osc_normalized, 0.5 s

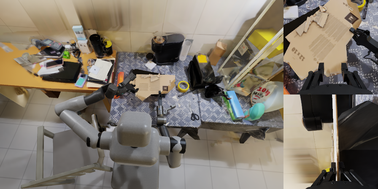R 505 -167 126, 100 6 2, 2 4 -100, 6. L 436 35 298, 53 -55 -64, -72 -69 0, 33. Camera -170 -33 1336, 47 2 -88, 6 -100 1

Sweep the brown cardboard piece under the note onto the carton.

[0.001, 0.001, 0.003, 0.001, -0.005, 0.002, 0.01, 0.000, 0.000, 0.000, 0.000, 0.000, 0.000, 0.05]
